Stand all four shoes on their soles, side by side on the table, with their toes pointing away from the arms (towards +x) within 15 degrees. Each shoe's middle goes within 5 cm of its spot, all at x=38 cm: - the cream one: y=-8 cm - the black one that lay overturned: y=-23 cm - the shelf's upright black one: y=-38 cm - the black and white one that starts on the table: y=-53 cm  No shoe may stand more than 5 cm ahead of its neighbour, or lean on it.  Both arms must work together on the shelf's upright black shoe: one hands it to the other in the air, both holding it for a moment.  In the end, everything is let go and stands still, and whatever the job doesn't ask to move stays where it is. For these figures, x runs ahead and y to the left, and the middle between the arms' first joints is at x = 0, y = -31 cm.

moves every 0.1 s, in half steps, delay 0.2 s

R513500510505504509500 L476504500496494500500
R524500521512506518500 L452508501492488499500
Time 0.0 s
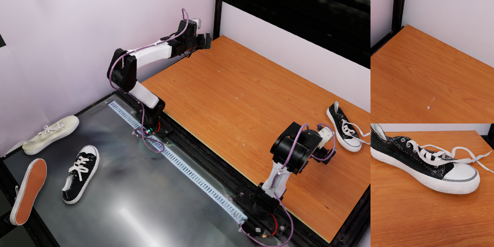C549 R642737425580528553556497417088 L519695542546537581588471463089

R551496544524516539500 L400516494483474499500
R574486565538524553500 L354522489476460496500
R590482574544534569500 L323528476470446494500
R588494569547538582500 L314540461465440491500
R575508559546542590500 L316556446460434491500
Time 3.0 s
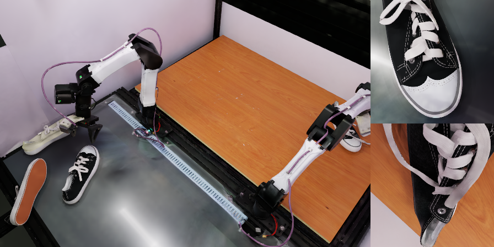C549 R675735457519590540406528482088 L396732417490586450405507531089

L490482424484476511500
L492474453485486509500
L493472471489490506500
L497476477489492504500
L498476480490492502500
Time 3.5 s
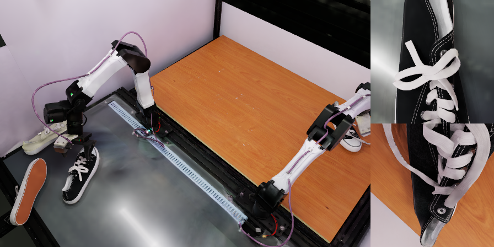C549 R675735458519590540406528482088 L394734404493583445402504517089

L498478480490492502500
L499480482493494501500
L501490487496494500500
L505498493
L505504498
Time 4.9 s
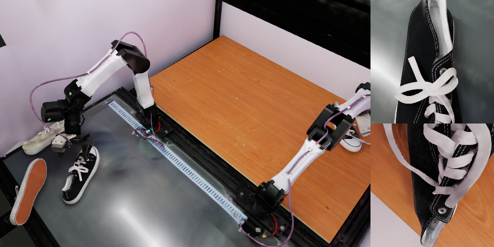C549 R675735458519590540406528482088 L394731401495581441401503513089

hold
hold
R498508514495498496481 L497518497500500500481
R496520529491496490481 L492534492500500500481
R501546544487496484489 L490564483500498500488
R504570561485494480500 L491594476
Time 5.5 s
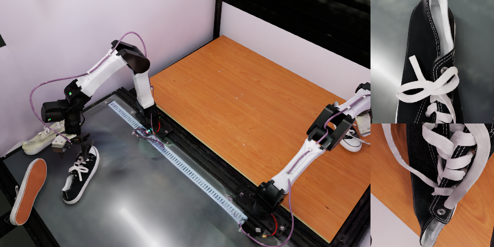C549 R675735458519590539406528482070 L394731401495581441401503513071

R514592554485496485500 L493600475
R525604537487500490500 L493590475
R536576518492502492500 L487558479495502507500
R542538509498504488500 L486538483494504508500
R539504506501504487500 L487522490495504507500
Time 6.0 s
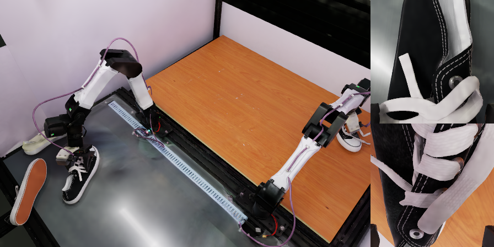C549 R672749467521592534408530475070 L394747398499582443401506510071

R533492504501502487500 L492514494498504504500
R528494501500502491460 L496512500499506502460
R525498498499502493460 L499512502500506500460
R523502497499502493460 L498512504501506498460
R522508494496502494467 L505520509504504495463
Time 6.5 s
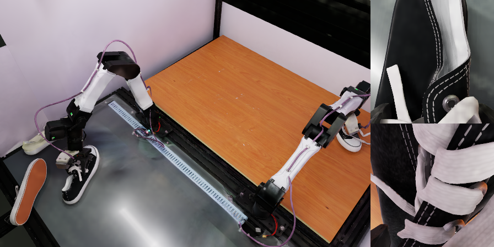C549 R674751469523591535409533475033 L392748395495579439401502510037

R523510492497502492471 L507520509506504496468
R525512493497504492476 L511526514509502495479
R525512493497504492476 L513524515509502495480
R525512493497504492476 L513524515507502494480
R525512493497504492490 L511524514507502494490
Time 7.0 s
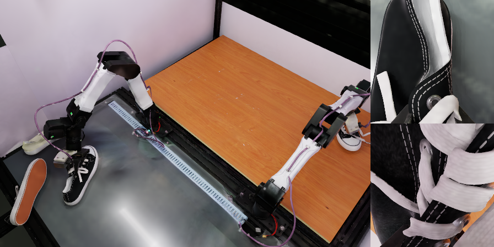C549 R674750469522591535409532475024 L391747394494578438401501511021

R525510493497504492490 L514524513507502494490
R525512493497504492490 L514522513508502492490
R525512493497504492490 L513522515508502492490
R525512493497504492490 L513522515508502492490
R525512493497504492490 L512522512507502494490
R525510493497504492490 L512522512507502494490
R525512493497504492490 L512522512507502494490
R525512493497504492490 L512522512507502494490
R525496493498504490490 L512508512508502492490
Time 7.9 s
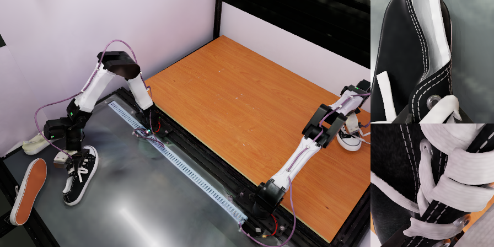C549 R674750469522591535409532475024 L391747394494578438401500511021

R526480496498504490490 L512494512508502492490
R523444492498500488490 L510456517508504492490
R517410490502496486490 L510422522508506492490
R487390479496474485490 L515392557508524482490
R455376474492452488490 L511366585505542478490
R420376469486422487490 L509356624502568475490
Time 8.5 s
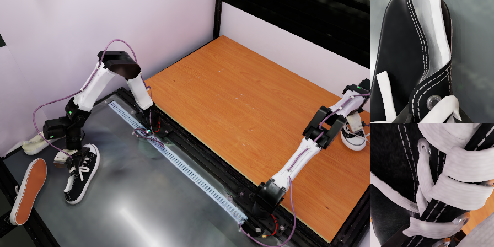C549 R678749468526591534410535474023 L393746396497582442401505512020

R397364466484402487490 L503358648500588474490
R381364462488386488490 L514374659499600471490
R369380456486378492490 L530396661499604467490
R359414452486374498490 L545418657499606467490
R354438450483370504490 L553432654499608467490
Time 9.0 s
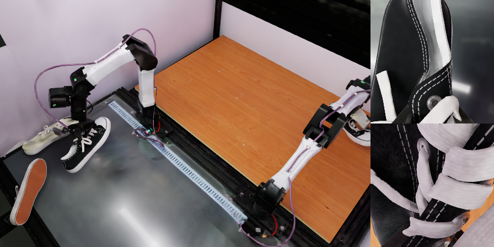C549 R669740460517594529432532434023 L396727421489586450417520552020

R351454446486370507490 L562442644498610471490
R352456444487370510490 L566446640496610474490
R347456445493368512490 L570452631496612479490
R350452448498368514490 L572456625497612481490
R353460447500370520490 L574460615497612486490
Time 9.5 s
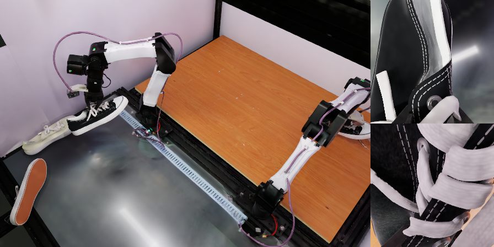C549 R651740448496598518492517402023 L406716451475590464473529592020

R356468444500372524490 L575462609500612489490
R372484449503388528490 L574462600502610494490
R385496452503402528490 L574460595503610497490
R410504465504430526490 L575460589504610500490
R431506479504454521490 L574458586508610501490
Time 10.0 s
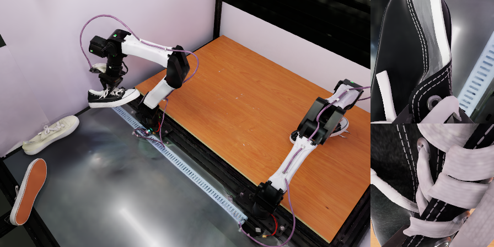C549 R632745438476597499562515423023 L422712475468594488548527583020

R449500491505474518490 L576458577512608503490
R458502497504486517490 L577458573514608502490
R460500498501492518490 L582460566516610503490
R459504495499494517490 L586462563517610501490
R460504496497496516490 L589464556519610502490
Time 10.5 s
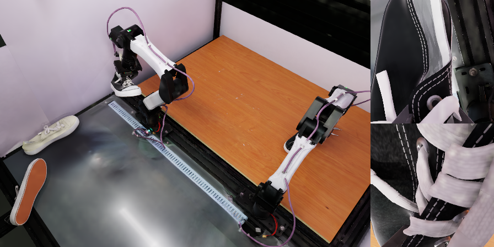C549 R628749436472596495574519435023 L438709489474596513592521533020

R460502496497498516490 L591464552520610500490
R461500494497498516514 L594464545520610498490
R461498494497498516513 L596464540522608494490
R464486493497498516512 L602466531523610492490
R465472491495498517500 L605468524524610489490
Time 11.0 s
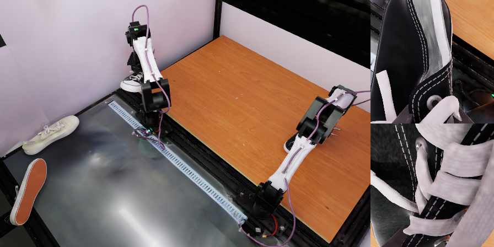C549 R629750436472596496574519436035 L455708496494596527593516466020

R470434489500498511540 L610470513525610487490
R474398491507498505540 L612470507525610483490
R439366489511488490538 L616476498522610479490
R403342486517478477514 L621480493521610476490
R345334481526460461509 L624486482518610473490
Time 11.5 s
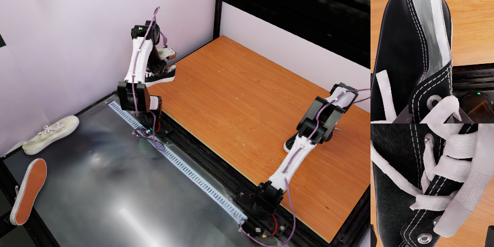C549 R630745437475597497576518438079 L474708495520595525551512415020

R299348485530446452500 L628490473517612470490
R279386481538436449500 L628494462514610469490
R288416480545436447500 L630494456513610466490
R307446473554438451500 L631492444511610464490
R318454473563438455500 L631490435510610461490
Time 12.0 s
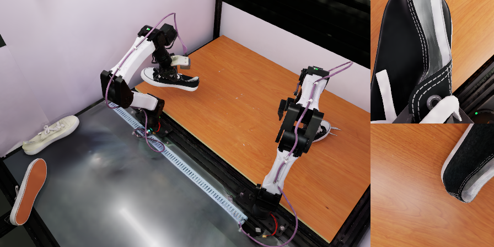C549 R596718435505599515597499475088 L492710487539592504486511402020

R327462477573438462500 L632490422508612456490
R329466482581436470500 L632492411507610453490
R334474487582442481500 L628492401507608449490
R335478489585446491500 L624488390506606446490
R365480496572460501500 L605482404503588447490
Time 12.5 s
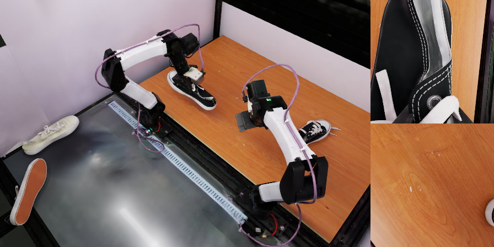C549 R562712430511582556596476517088 L509715475541588477433513427020

R394480498560474507500 L588476418499570452490
R446476505541492511500 L562470446497544457490
R478478506526500511500 L547464468495528465490
R495484502513504510500 L534464478496518470490
R497494497506502507500 L528466480496514474490
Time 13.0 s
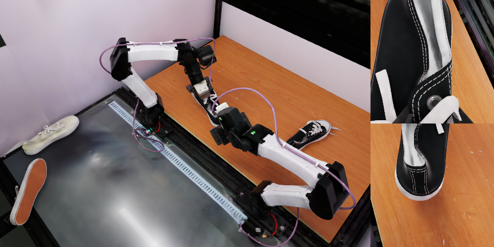C549 R539710429495555583587462531088 L522719461539583460410525464020

R497504492 L526466481495512476490
R498506490499498506500 L524466480494512478490
R498508490498498506500 L521468483494510480490
R497508492 L515472487496508485490
R493506495 L510478491498504488490
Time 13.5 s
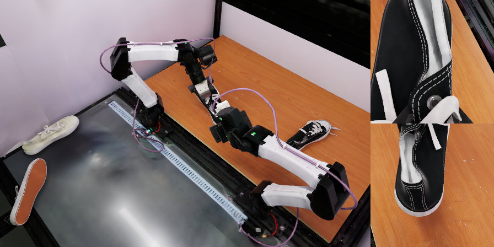C549 R539709429496552585589463527088 L524718460542581458411529466020

R493508495 L506482496500502491490
R493508495 L504486500
R495506496 L504490502
R497506497 L503494503
R499504497 L503496503
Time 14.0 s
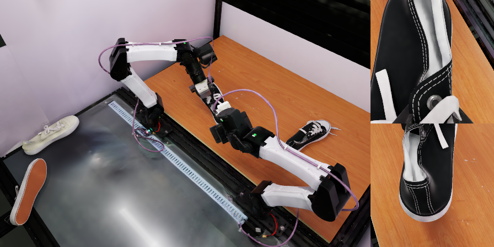C549 R539709429494552585589465527088 L525715459545577455411534468020

R501504498 L503496503
hold
hold
hold
hold
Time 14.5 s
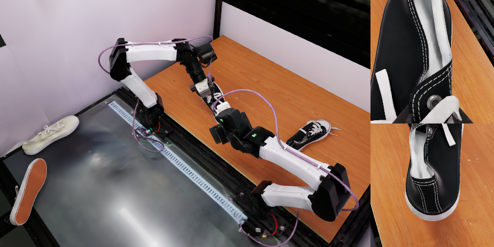C549 R538709428493553585589465529088 L526714459546577456412535468020

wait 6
R496506514501500498500
R491512526500502496500
R486528553499504493500
R483536575499504493500
R485534585
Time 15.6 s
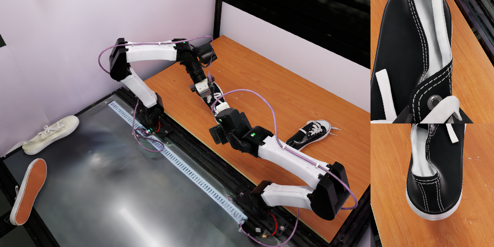C549 R538712430496555584588463529088 L526714459546577456412535468020

R485528585506500502500
R484516576510498507500
R483512569510496507500
R486508557510494507500
R487504551510494507500
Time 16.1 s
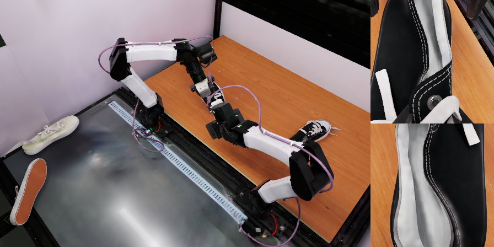C549 R538722442501558581588460527088 L526714459546577456412535468020

R490500539510496507500
R489498530508496506500
R490494522507498503500
R492490518507498503500
R495488517507498503500 L500498496
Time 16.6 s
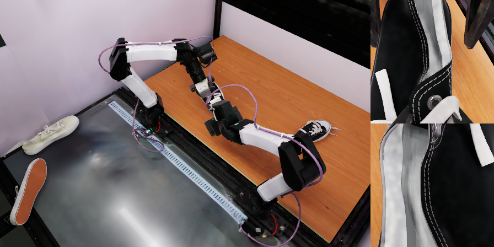C549 R537725448499557582588461528088 L525715459546578457412534468020

R495488515507500503500 L502496494
R495488515507500503460 L502496494
R495488515507500505460 L502496496
R494490513507500505460 L502496496
R491490511505498504460 L506494496
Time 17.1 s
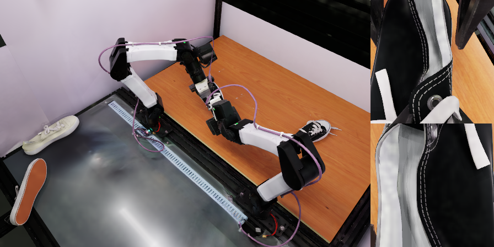C549 R537725449500557582588460528067 L525715460545579457411533467020

R493490510505498504460 L505494493
R493490510505498504460 L505494493
R492490508505498504490 L505494493
R492490508505498504490 L505494493
R492490508505498504490 L505494493
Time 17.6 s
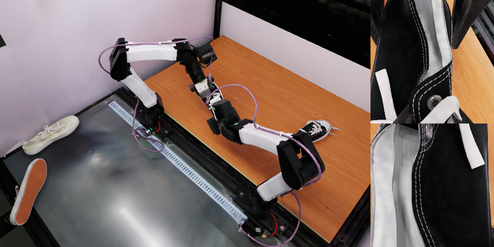C549 R537725449500556583587460528067 L525715460545579458411533467020

R492490508505498504490 L505494493
R492490508505498504490 L505494493
R492490508505498504490 L505494493
R492490508505498504490 L505494493
R492490508505498504490 L505494493
R492490508505498504490 L505492493497502497516
R492490508504498506490 L504490495497502497516
R492490508504498506490 L499480497497502497515
R493482506507500505490 L489478504
R493480506507500505490 L472458520503496503540
R493480506507500503490 L452444531502490510540
R509484510507510505490 L418458558501466522539
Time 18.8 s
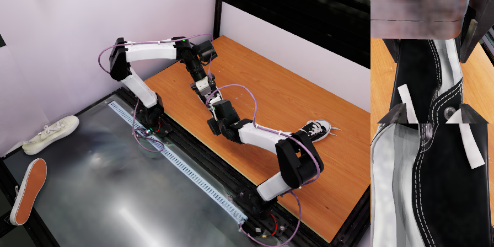C549 R537726450498558581587462530067 L527709458549574454413539469049

R519490512506516507490 L392478573496446533516
R542502518504532511490 L373514582492422543510
R560512522503546514490 L365534585487406549500
R582524527503560519490 L365548581482394551500
R595528526503570519490 L365560581480386552500
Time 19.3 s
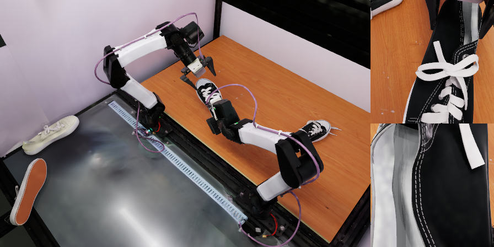C549 R537726451498557582590464527067 L518697472561573469425540447088

R599526523506574520490 L365566570478382551500
R599526519507574518490 L364570563474382550500
R599524517510574517490 L362574551470380548500
R600524515513576516490 L362574547467378545500
R600522515515576515490 L361570533466380542500
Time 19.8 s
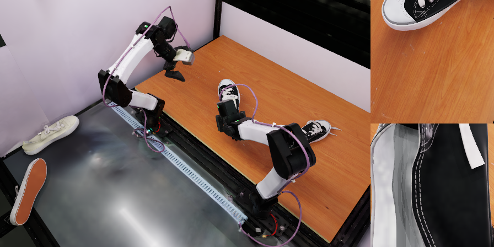C549 R552735455522561576597476491067 L497697490561578512481529406088

R601522513518576514490 L360568526464378539500
R601520513520576513490 L358564515463378536500
R602516512521578511490 L357560503460378531500
R598516510522576510490 L356556490459378528500
R594514510524574506490 L358554480459378524500
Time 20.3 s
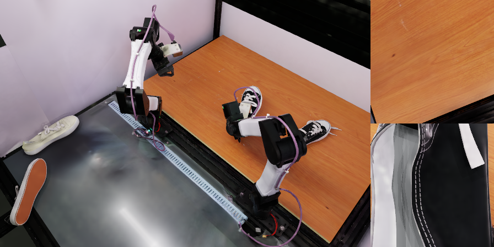C549 R566744456540563567590486458067 L479701499537585538541522411088

R579504508523562501490 L362548466456380520500
R567496505520552498490 L364544456454380515500
R549484502518538495490 L365540444451378512500
R538474503513528490490 L367532434453378508500
R532470503510522487490 L373522421454380506500
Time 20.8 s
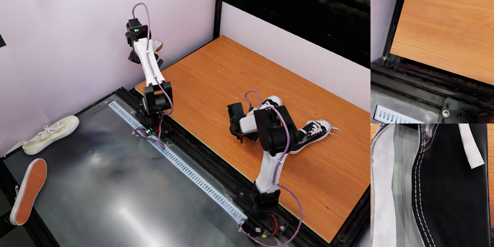C549 R577753456554563555573498432067 L456704502502590543590517459088

R530472502506518485490 L378514410455380504500
R530474500505518485490 L384510400456380501500
R529476498503516484490 L391510389458380497500
R528478495500514485490 L394508378459380495500
R526486490497512486490 L398508373459380493500
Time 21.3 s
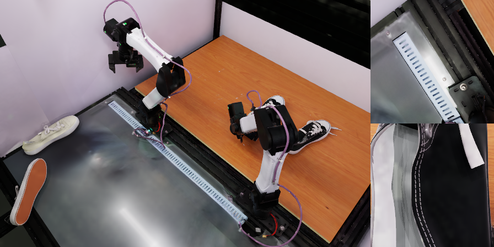C549 R578751457556561556569503428067 L432704495480596521595514528088

R522494485496510489490 L400504363461380494500
R515498487495506491490 L402502359464380493500
R508500492498504495490 L402506349466380494500
L406508344467380495500
L409512334467380496500
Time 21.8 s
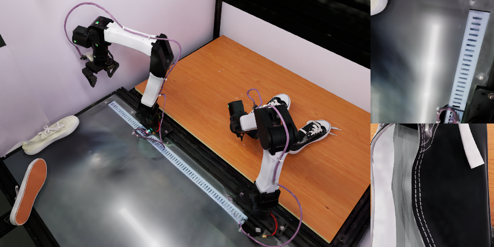C549 R581749457562558553565499424067 L409704478480598495553515583088

L411514328468378499500
L410522321467378501500
L412528316466378503500
L414536312464378508500
L416542311460378511500
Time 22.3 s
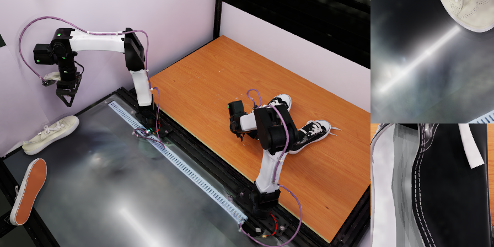C549 R581749456563557552564498424067 L381707449489597476478521595088

L422550313458380517500
L422556313454382521500
L433564323452386525500
L441566330449390528500
L468556362453408523500
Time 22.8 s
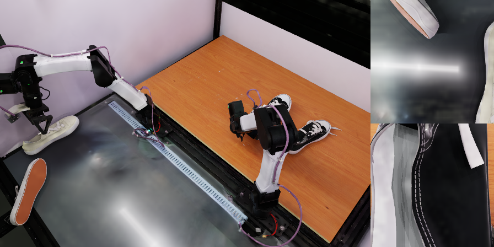C549 R581749456563557552564498424067 L357717422494592462424520562088

L490542387456424516500
L522520424466448503500
L533498444469464495500
L544492458475474487500
L547494462478480482500
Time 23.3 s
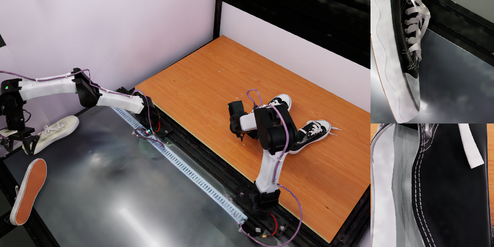C549 R581749456563557552564498424067 L343728405495585448402507521088

L548496464480484480500
L551504468482486477500
L550510470484488476500
L543506475485490478500
L531500479486492483500
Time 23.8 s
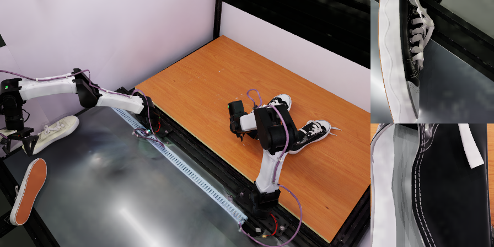C549 R581749456563557552564498424067 L345727402498583445401508515088

L519498486488496488500
L508500491491498492500
L501494494494500498500
L496494498
L494494499
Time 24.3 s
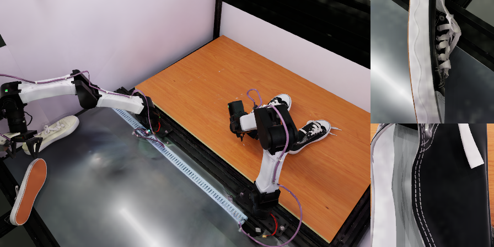C549 R581749456563557552564498424067 L349728400506580441402516511088

L493490501
L493490501
L493490501
L495490502
L497498503
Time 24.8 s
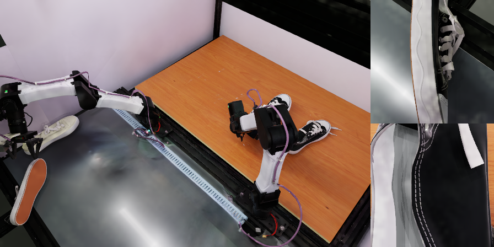C549 R581749456563557552564498424067 L349727399507580440402516511088

L500504504
L500504504
L500504504
L500504504
L501500503
hold
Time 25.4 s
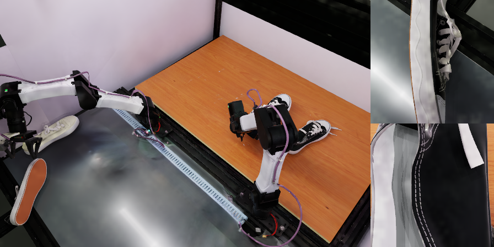C549 R581749456563557552564498424067 L349727399506580440402516511088

R500508500497498503490 L503514493
R500518500494498504490 L505528483502498496500
R498532499492498508490 L508550466503496497500
R500542500490500509490 L504550450501494503500
R500542500492500509490 L511574446502494501500
R501536503497500507490 L513584449503494499500
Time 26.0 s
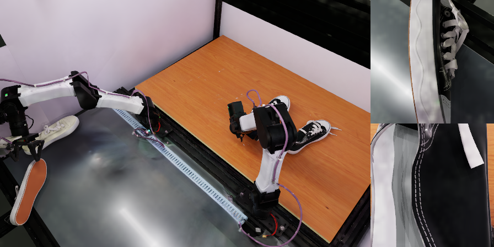C549 R581753456562560551565497424067 L350733398510580441402520510088

R500522504 L504574460
R502514505 L495554467499500508500
R504510502 L490544472498502510500
R505508498 L494536473499502508500
R505506493497502501522 L491516474498502510500
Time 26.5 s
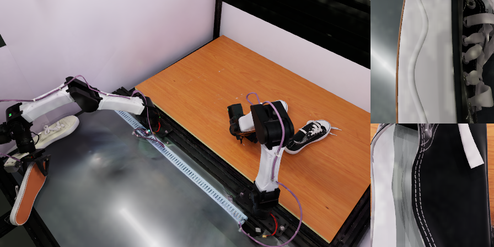C549 R580757457560562550566498425067 L355750392516581443403525508088

R504504491497502501522 L489502476497500512500
R501494487497502501521 L494500480498500510500
R497486481 L495498481499498508500
R487454470493500501500 L497498481497498507500
R476422461491500500500 L497498481498498506500
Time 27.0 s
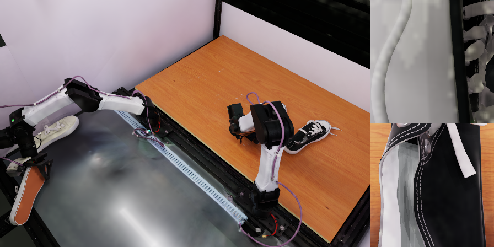C549 R580757458560561551565500424088 L354752391514581443403523509088

R490398457481502505500 L498498480498498506460
R511394455469504506500 L498498480498498506460
R576422450444510519500 L500498480498498506460
R626454441422510534500 L501500483498498504460
R664488428409508554500 L504500486499498502460
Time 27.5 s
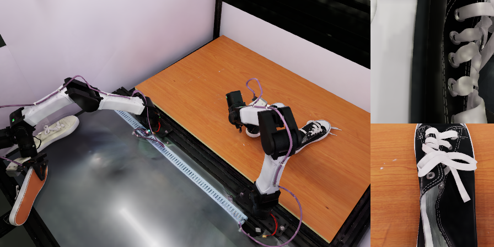C549 R578737460559561553563505423088 L353752391513581443403522509048

R665512417404498571500 L504500486498498504461
R637548405410486587500 L504500486499496502462
R610564397421478601500 L506500487499496502463
R559566399442476595500 L506500487499496502463
R520552413458476586500 L506500487
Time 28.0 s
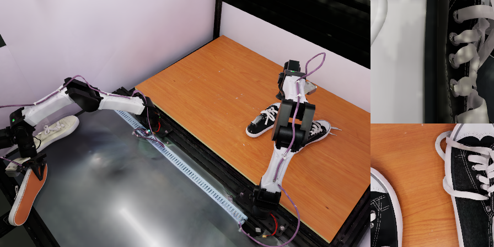C549 R620724457546587520548495412088 L353752390512581443403521510038

R467538435471476566500 L506500487
R438526458480478550500 L506500487
R430520470486482537500 L506500487
R439516474489486530500 L506500487
R449514478489490526500 L506500487
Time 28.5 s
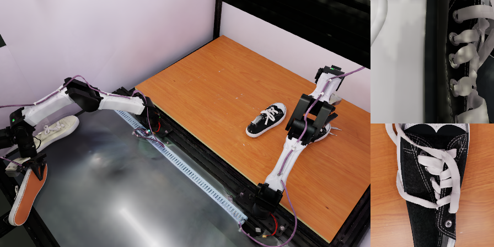C549 R633730447516599506553496415088 L353752391512581443403521510038

R451514477490492524500 L506500487
R457512479491494520500 L506500487
R467510481493496517500 L506500487
R478510486493498510500 L506500487
R488508488495498507500 L506500487
